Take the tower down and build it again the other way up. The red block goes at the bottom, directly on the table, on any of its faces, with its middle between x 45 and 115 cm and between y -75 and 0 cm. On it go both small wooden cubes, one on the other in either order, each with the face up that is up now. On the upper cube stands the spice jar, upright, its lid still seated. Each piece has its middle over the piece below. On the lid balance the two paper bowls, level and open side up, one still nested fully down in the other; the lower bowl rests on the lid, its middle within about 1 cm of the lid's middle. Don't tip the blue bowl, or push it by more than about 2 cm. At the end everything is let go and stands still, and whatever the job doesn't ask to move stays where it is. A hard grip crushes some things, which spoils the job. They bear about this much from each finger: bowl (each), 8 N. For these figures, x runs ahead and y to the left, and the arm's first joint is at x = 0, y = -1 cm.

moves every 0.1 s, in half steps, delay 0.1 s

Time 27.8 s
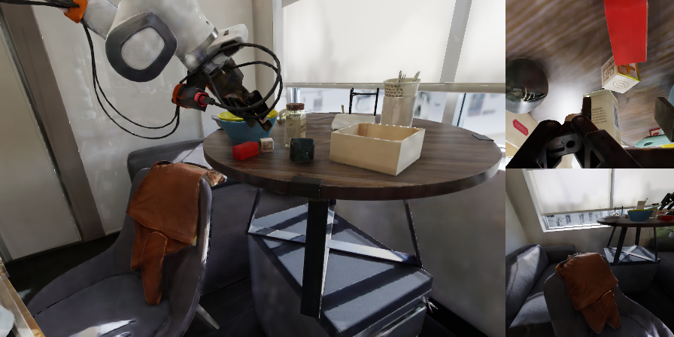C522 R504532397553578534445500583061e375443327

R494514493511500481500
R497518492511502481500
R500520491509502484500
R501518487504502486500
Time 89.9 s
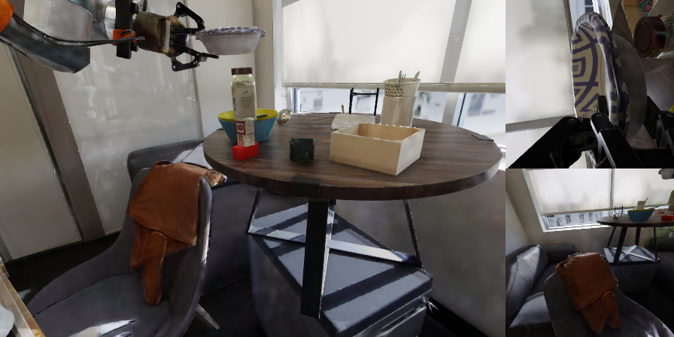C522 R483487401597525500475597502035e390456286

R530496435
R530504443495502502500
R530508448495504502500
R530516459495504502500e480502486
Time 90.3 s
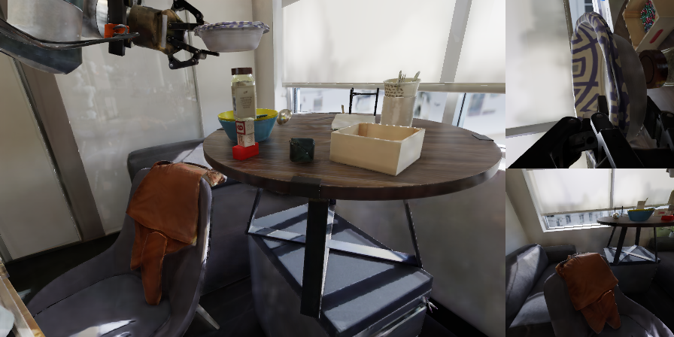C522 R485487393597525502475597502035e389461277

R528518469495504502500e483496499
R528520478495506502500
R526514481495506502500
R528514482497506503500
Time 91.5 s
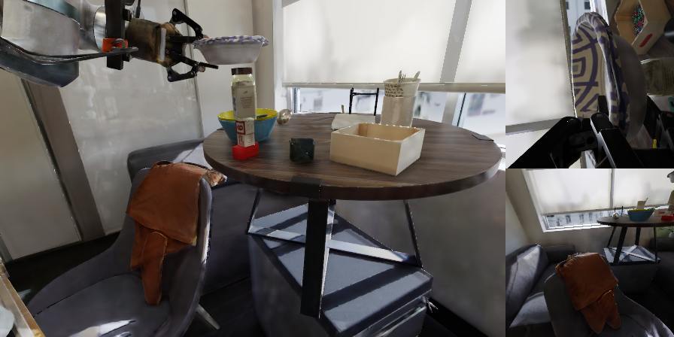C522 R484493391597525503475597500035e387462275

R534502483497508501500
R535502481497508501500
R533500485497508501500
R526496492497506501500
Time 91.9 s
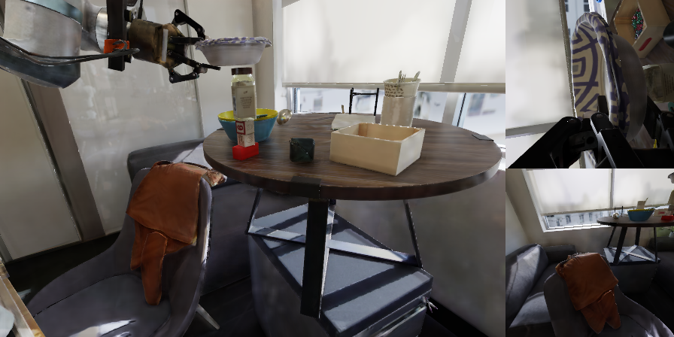C522 R485493390597526501474597501035e387462275

R515494500
R506494505
R500498504
hold
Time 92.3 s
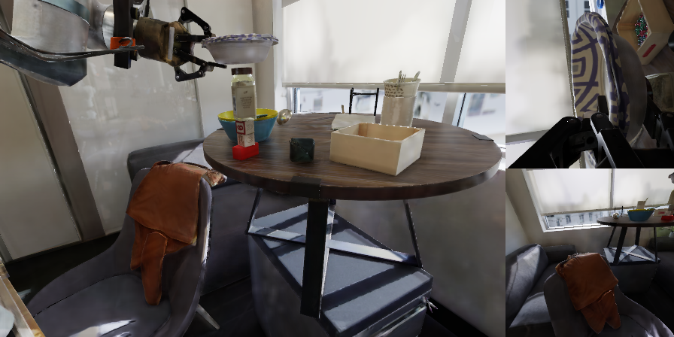C522 R489492389597525499475597500035e387461277

R496502500
R496502500
R496502500
R496502500
R496502500
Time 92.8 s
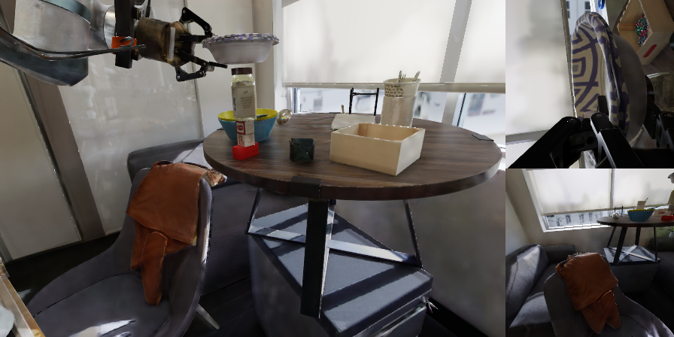C522 R489493389597525499475597500035e387460278

R496500500
R496500500
R496498500
hold
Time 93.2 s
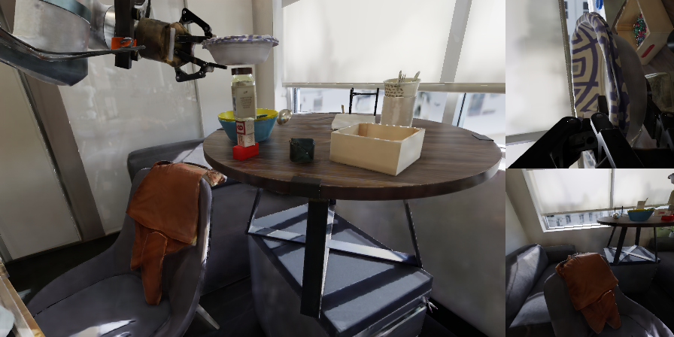C522 R488493389597526499474597500035e387460278

hold
hold
hold
hold
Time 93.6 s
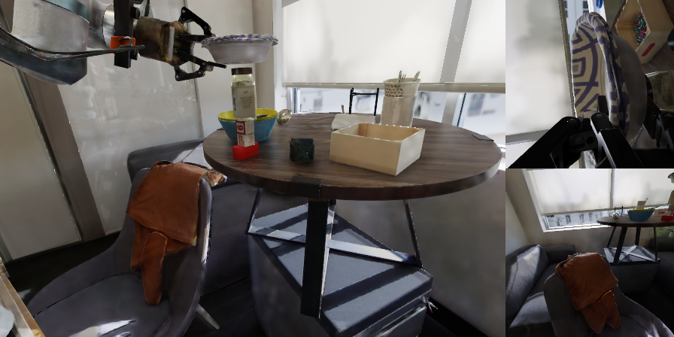C522 R488493389597526499474597501035e387460277

hold
R501504503
R501508507
R504510511
R507512514
R508512510
R510510507
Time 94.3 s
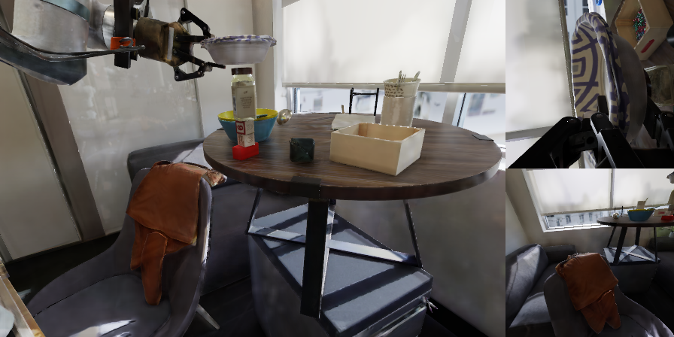C522 R487493391597526500474597500035e388460278

R509506504
R510504502
R510502502
R508500502
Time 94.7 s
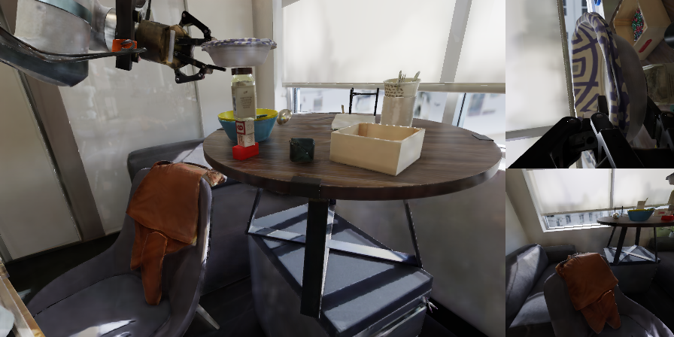C522 R488494391596527500473596499035e388460279

R505498502
R504498502
hold
hold
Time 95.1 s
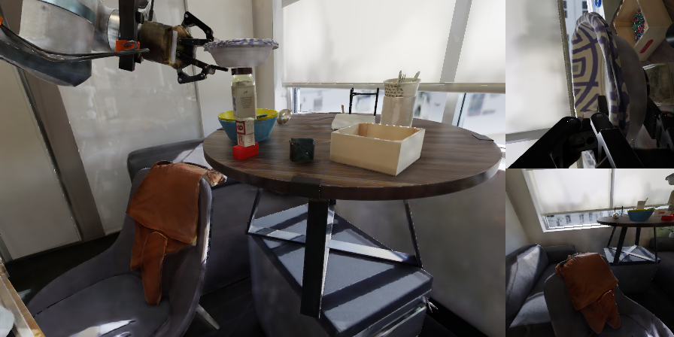C522 R489494392597526499474597500035e388459280

hold
hold
R499502497
R499504497
R498504499
R498504499
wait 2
R497502501501500498531
R497502501501500498531
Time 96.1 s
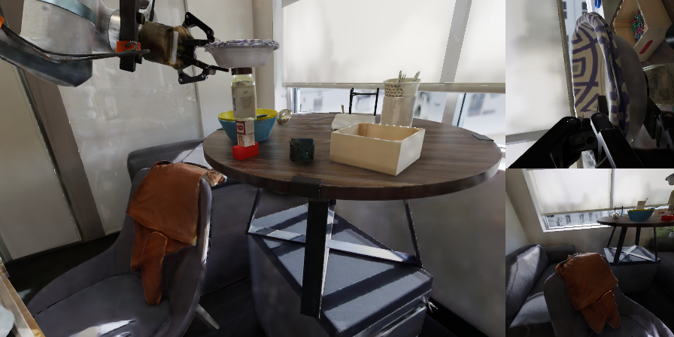C522 R489494391596526499474596500038e388459280

R497502501500500500528
R498502499500500500519
R499502497500500500510
hold
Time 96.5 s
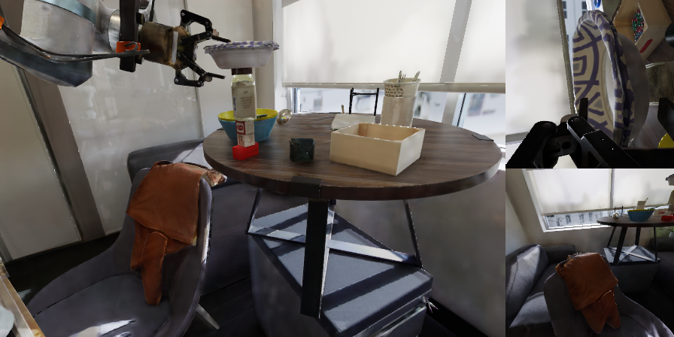C522 R489494392596526499474596501066e388459280

hold
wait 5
R477496498
R453492498
R430488499
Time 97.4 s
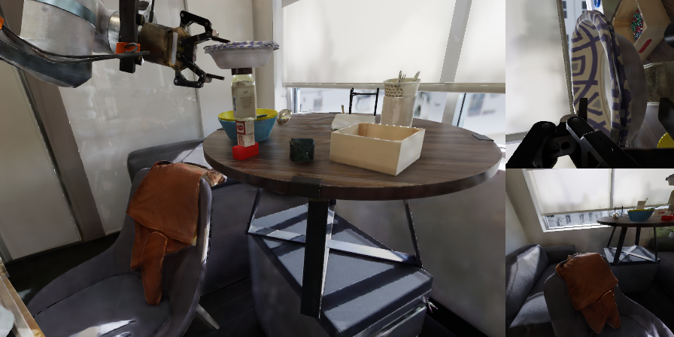C522 R488495392597526499474597500067e388459280

R420488496
R424492494
R433496492
R445498490
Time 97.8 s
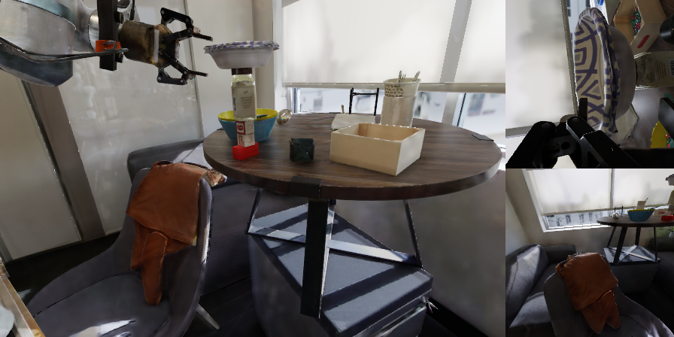C522 R477492393597524500476597501067e387460277

R454500490
R463500490
R467500491
R469500490
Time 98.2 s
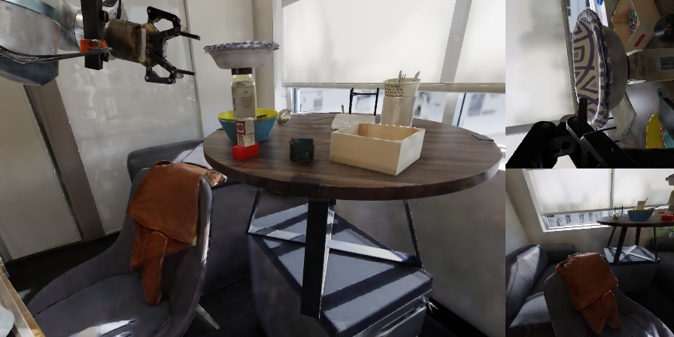C522 R473492393597524500476597501067e386461276

R470502493
R470502493
R475502493
R479502493
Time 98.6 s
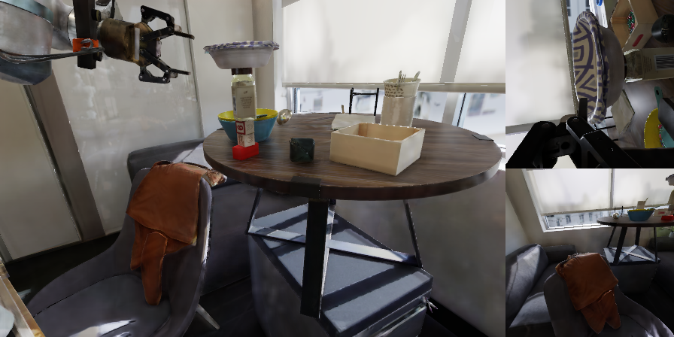C522 R470491392597524500476597501067e386462275

R485504493e486496498
R487504494e485496500
R489504495
R490504493
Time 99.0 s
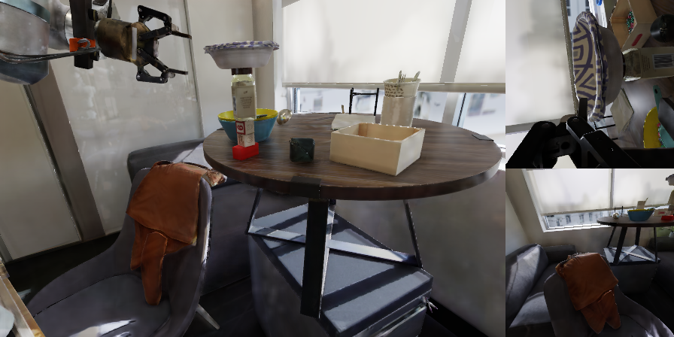C522 R468491392597525500475597501067e385462275

R494502493
R498502495
hold
hold
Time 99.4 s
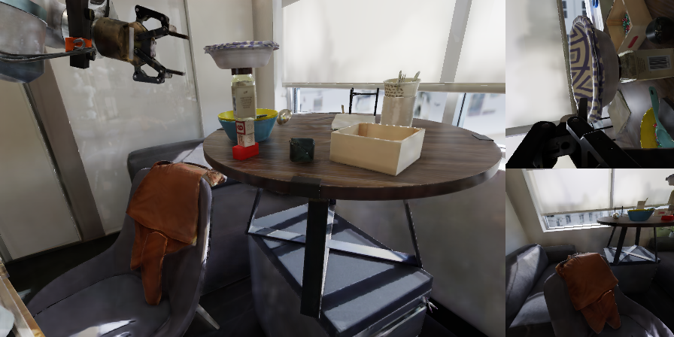C522 R468492391596526499474596502067e384462275

hold
hold
hold
hold
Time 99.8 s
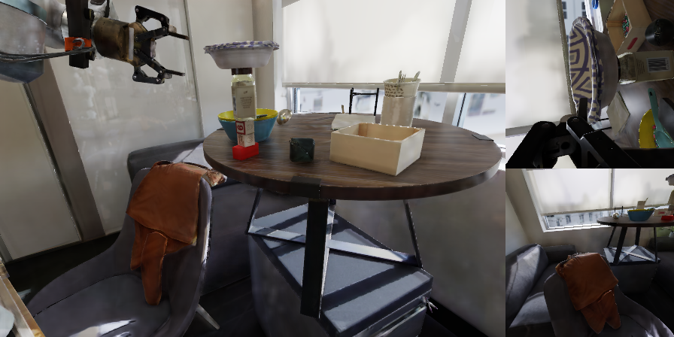C522 R468492391596526499474596501067e384462275

hold
hold
R501496503
R501496503
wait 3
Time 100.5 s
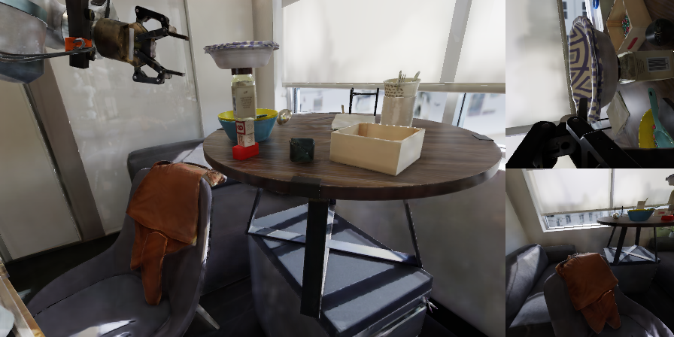C522 R468492391597526499474597501067e384461275

hold
hold
hold
hold
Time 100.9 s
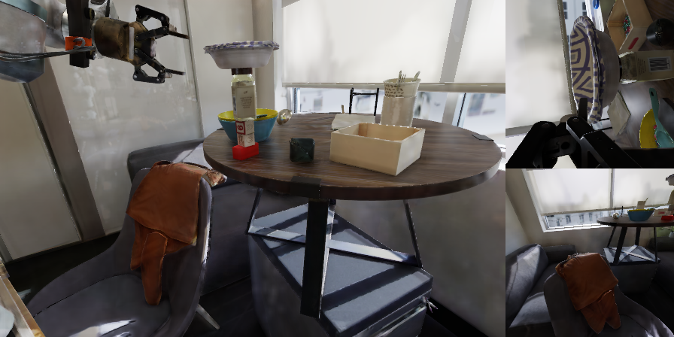C522 R468491391597526498474597501067e384461275

hold
hold
hold
hold
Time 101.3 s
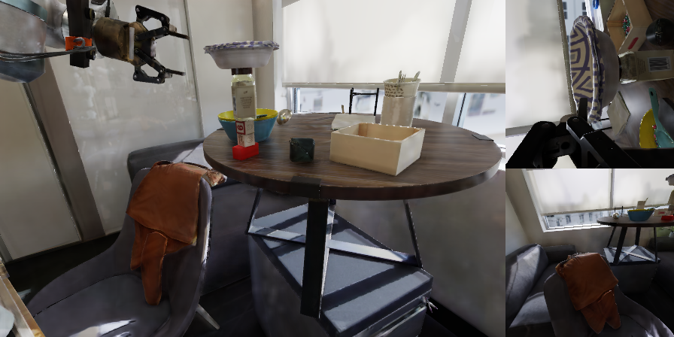C522 R468491391597526499474597501067e384461275

hold
hold
hold
hold
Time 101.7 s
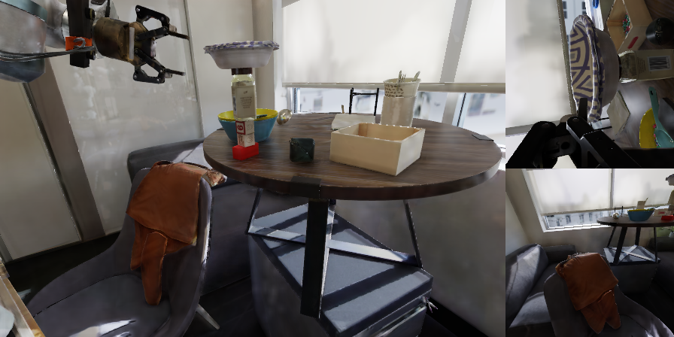C522 R468491392596526499474597501067e384461275

done
